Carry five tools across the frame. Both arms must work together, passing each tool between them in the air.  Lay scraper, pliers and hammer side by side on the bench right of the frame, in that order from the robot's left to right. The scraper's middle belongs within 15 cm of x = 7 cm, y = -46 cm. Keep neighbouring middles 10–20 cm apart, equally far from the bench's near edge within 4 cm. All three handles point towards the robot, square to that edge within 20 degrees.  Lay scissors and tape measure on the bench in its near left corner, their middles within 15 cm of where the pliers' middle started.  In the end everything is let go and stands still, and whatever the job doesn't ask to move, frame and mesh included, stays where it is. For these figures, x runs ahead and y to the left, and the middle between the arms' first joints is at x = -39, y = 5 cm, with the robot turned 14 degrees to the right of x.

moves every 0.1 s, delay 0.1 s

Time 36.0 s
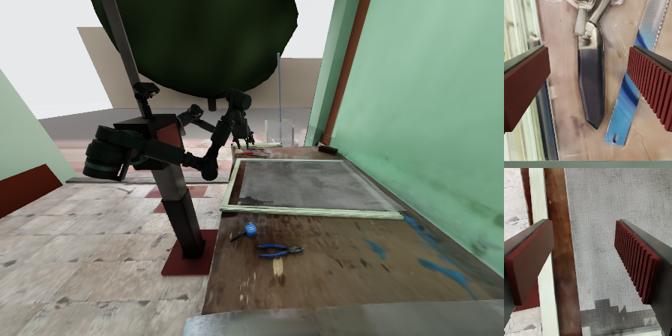C529 R489585469510587549598500482050e451575398 L509647664542591495488500401062e421603618

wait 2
R501501503500502501500e499498502
R505501513500507503500e498494509
R508501525499513505500e495488517
R509502535498517507500e492483525
R509505540497520507500e488479530
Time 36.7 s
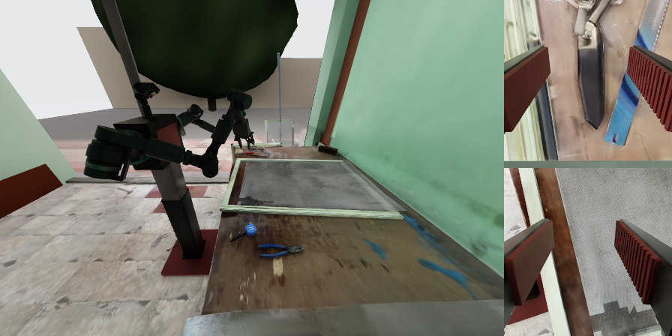C529 R491586475511588547594505467050e449572402 L509647664542591495488500401062e421603618

R509507542496523505500e485477532
R508509541494523502500e483476532
R507509537494522500500e481476531
R505508531494520498500e481478528
R504507524495516496500e482481523
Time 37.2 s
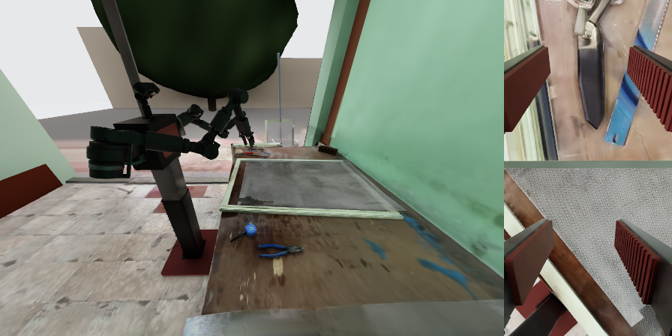C529 R497591494523592532571507430050e442562416 L509647664542591495488500401062e421603618

R503504518496511496500e486486517
R501502510498507497500e491491510
R500500504499502498500e496497504
hold
hold
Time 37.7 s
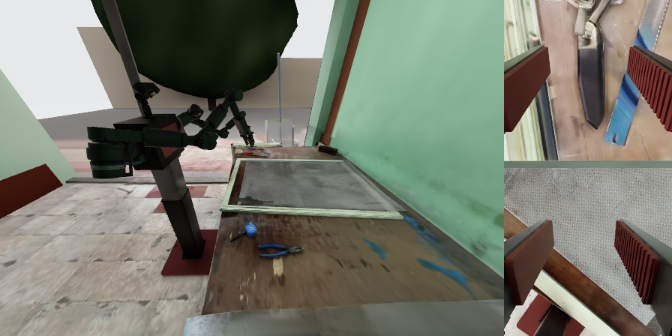C529 R498592500532592524559500419050e437556423 L509647664542591495488500401062e422603618

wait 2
L506502490499501501500e505498497
L521509466497504505500e516493490
L537514436496507509500e531486481
L546513414497510511500e541478472
L546508405500511513500e546470466
